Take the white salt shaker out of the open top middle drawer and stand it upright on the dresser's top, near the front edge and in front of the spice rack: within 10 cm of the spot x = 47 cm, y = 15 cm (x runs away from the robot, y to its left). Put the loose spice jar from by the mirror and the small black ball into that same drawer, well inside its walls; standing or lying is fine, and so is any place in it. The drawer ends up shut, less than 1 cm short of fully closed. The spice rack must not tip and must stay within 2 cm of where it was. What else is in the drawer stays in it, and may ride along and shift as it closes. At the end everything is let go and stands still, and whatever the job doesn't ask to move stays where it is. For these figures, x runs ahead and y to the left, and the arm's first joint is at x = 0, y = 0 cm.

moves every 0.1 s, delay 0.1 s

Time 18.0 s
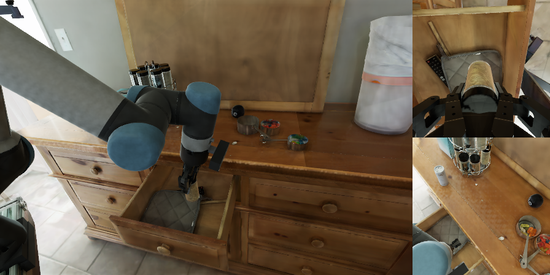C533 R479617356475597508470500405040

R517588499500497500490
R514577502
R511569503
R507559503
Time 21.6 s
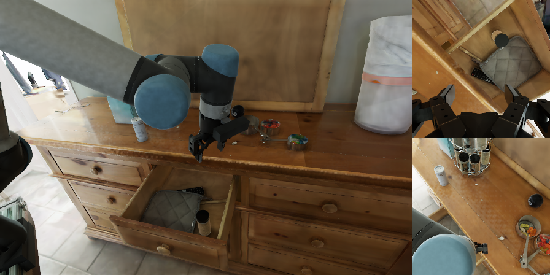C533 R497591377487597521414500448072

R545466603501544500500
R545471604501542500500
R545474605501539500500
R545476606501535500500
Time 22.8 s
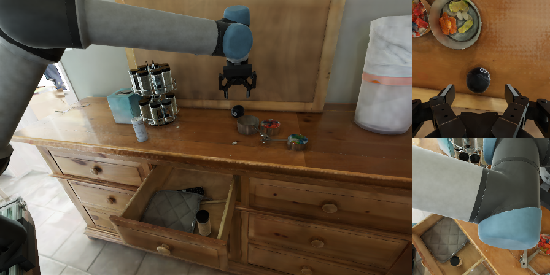C533 R524578442502597525400500509072

R503508510
R502505505
R502503502
R501501501
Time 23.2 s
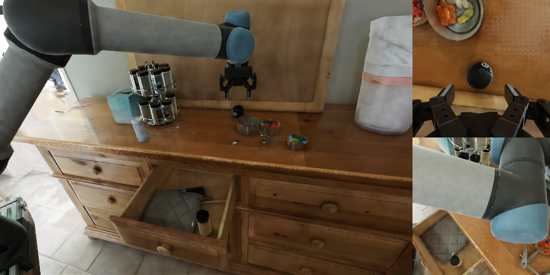C533 R525580445502597525400500510072

hold
hold
hold
hold
R500509502500500500513
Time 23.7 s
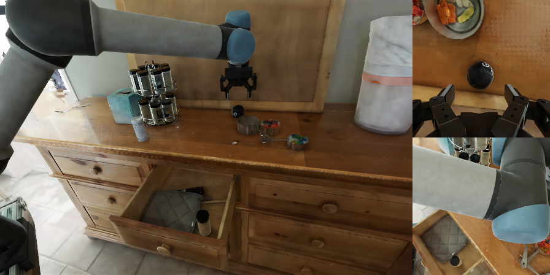C533 R525581446502597525400500510072

R500518504500500500513
R501532508500500500513
R501543510500500500512
R501547512
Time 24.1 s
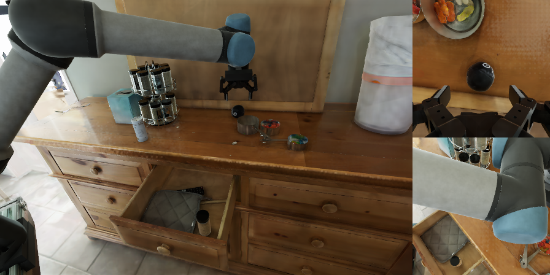C533 R525585447503597526400500510085

R500549512
R500542510
R500536508
R499525506
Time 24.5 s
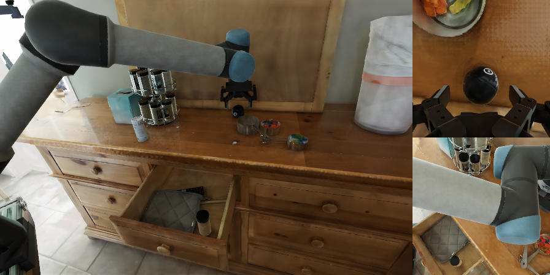C533 R526596449503597526400500510085

R499516503
R499510502
R499506501
R499504500
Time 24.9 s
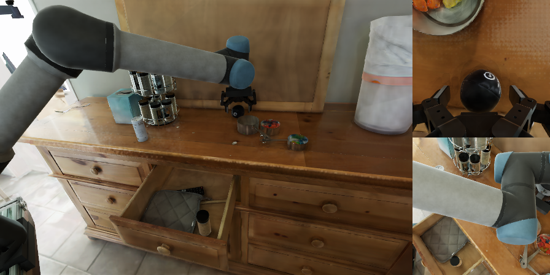C533 R526599450503597526400500510085

R499503500
R499502500
hold
hold
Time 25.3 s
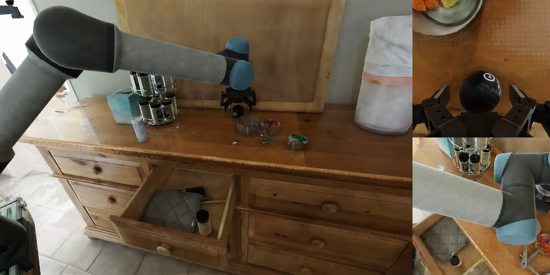C533 R525600450503597525400500510085

hold
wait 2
R500499500500500500460
R500499500500500500460
R500499500500500500460
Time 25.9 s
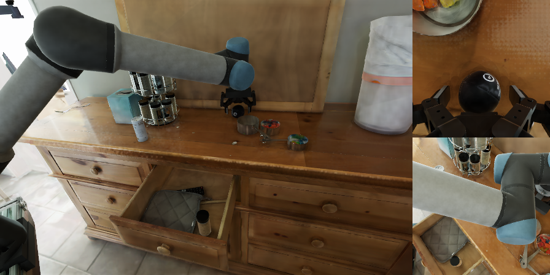C533 R525600450502597525400500510084

hold
R500499500500500500460
R500499500500500500460
R500488500500500500460
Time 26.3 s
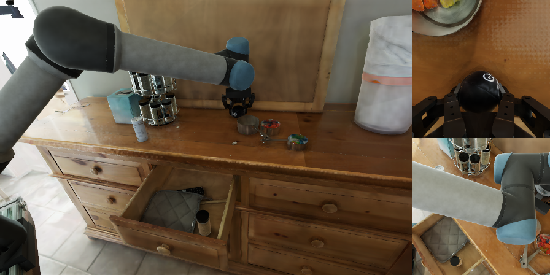C533 R525600450502597525400500510045

R500477500500500500460
R492468491500500500460
R483461483
R465461463499500500490
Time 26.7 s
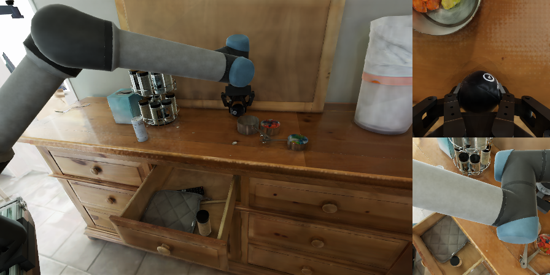C533 R524596449502597525400499510045

R450465446498500500490
R438472429497500500490
R431478418496500500490
R428486409495500499490
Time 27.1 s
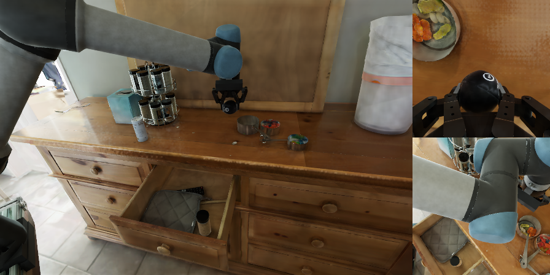C533 R514589438501597523400499510045

R428491404495500500490
R428496401494500500490
R429500400494500500490
R430505399493500500490
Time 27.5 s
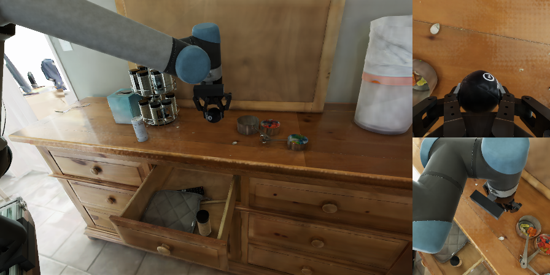C533 R495587413501598518400499510045

R430509400493500500490
R430519403493500500490
R430528406493500500490
R433547417493500500490
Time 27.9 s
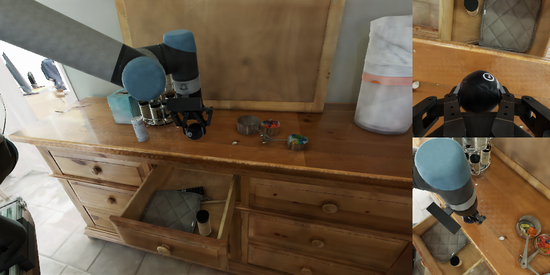C533 R479590389500599512400499510045

R435562427493500500490
R441579442493500500490
R445591454493500500490
R453597467494500500490
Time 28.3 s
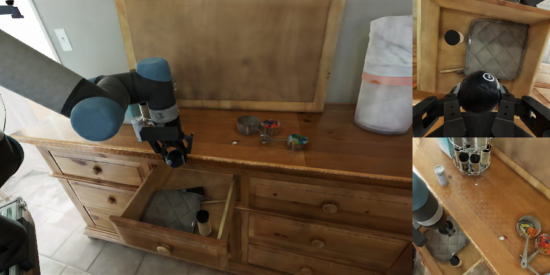C533 R464606372500600507400499510045

R458601476494500500490
R466597484495500500490
R472592489496500500490
R480582493
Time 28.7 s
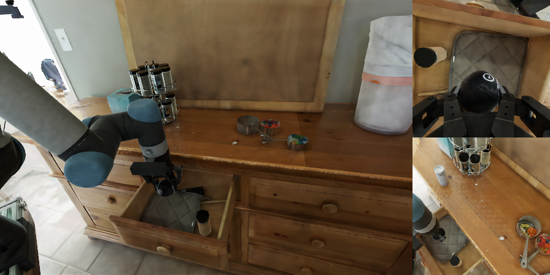C533 R455630366500600502400500510045

R486574496
R491564498
R495556499
R497545499
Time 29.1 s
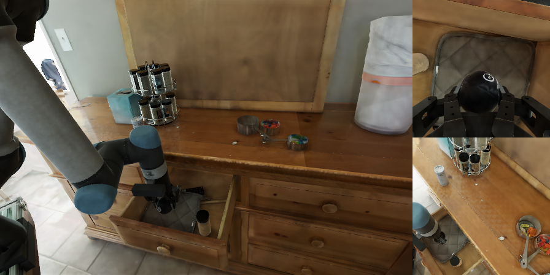C533 R451648365500600500400500510045

R499535500
R500523500
R500514500
R501508500
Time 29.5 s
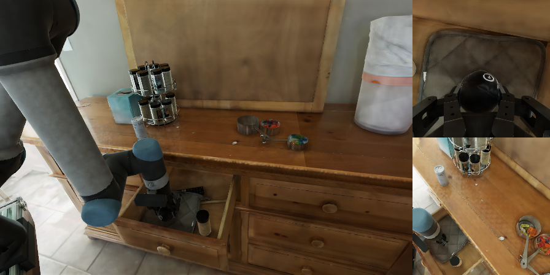C533 R451655365500600500400500510045

R501504500
R501502500
hold
hold
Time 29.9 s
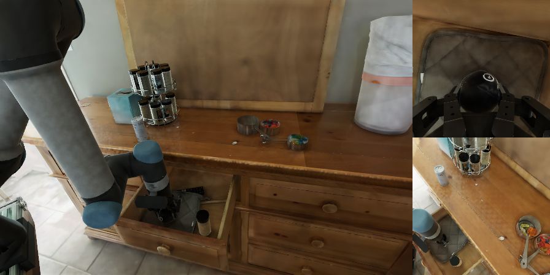C533 R451657365500600500400500510045

hold
hold
R501499500500500500540
R500499500500500500540
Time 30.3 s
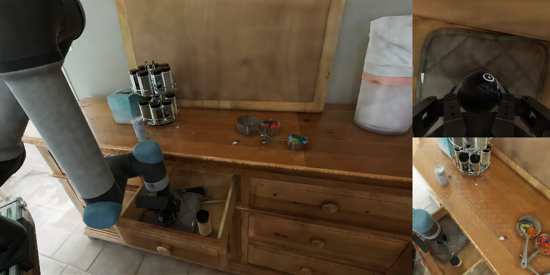C533 R451657365500600500400500510045

R500499500499500500540
R500499500499500500540
R500487500500500500532
R500475500500500500518
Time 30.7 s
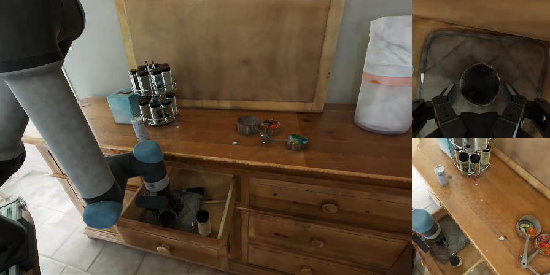C533 R451657365500600500400500510081

R500457497502501500500
R500443493503501500500
R499434475509503498500
R498428457514505497500
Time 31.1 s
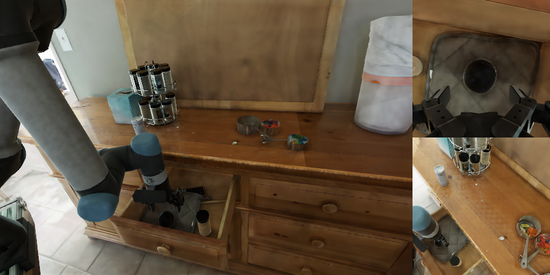C533 R451648364500600501401500510085

R497436442519506496500
R496444432522508495500
R495462431523508495500
R495476432522508495500
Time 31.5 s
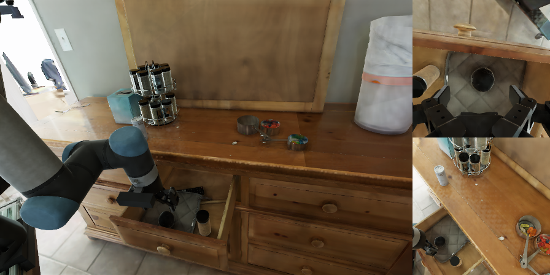C533 R451631350503598517401500516085

R495492439520507495500
R496504445518506495500
R499516455516505496500
R501525463515505496500
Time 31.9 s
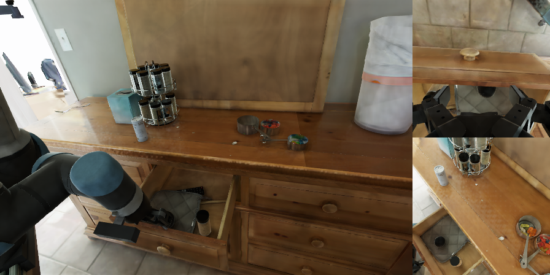C533 R451629335508594533402501521085

R504536473514505497500
R506544481513505497500
R509551491512504497500
R511556498510503498500
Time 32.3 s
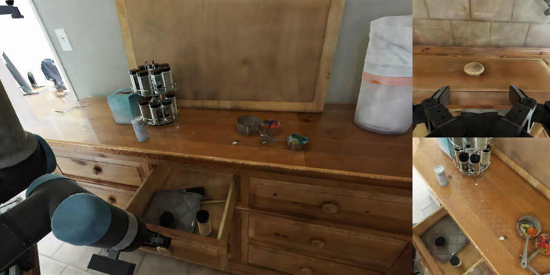C533 R452638329511590543403500525085

R512547509507502498500
R512536519505502499500
R512523527504501499500
R511513533503501499500
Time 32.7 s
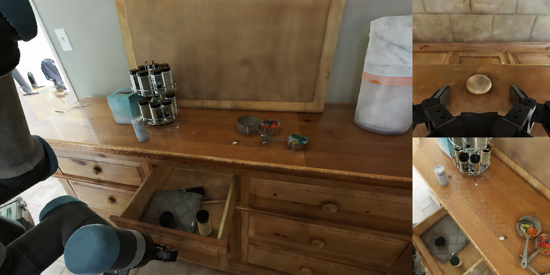C533 R455648330513587547404500527085

R513506543506500498500
R514501551508500498500
R517499562511500497500
R519497571513500496500
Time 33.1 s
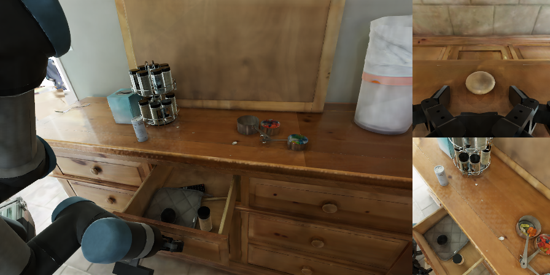C533 R458650339514585550404500527085

R520497577514500496500
R521496581515500496500
R521496582515500496500
R521496583515500496500
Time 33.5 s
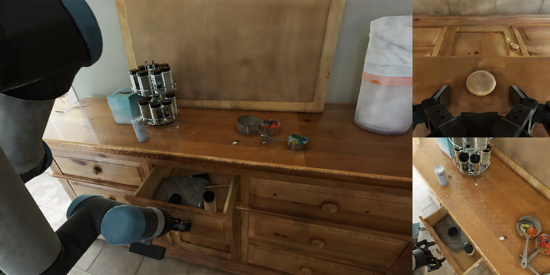C533 R462650357517579559404500527085

R520496580512500497500
R519497576508500497500
R517497569505500498500
R515497563503500499500
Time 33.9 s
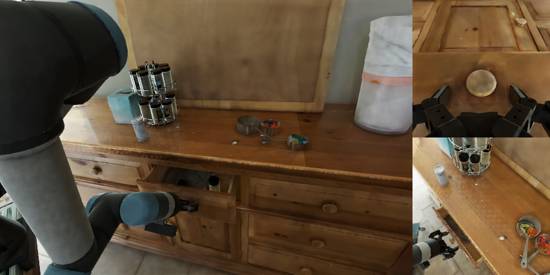C533 R468649378519572567404500528085

R513498554
R511498547
R508499537
R506499530
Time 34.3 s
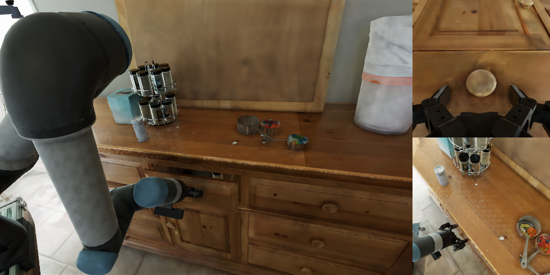C533 R471648390520571567404500528085

R504499522
R503500515
R501500510
R500500506
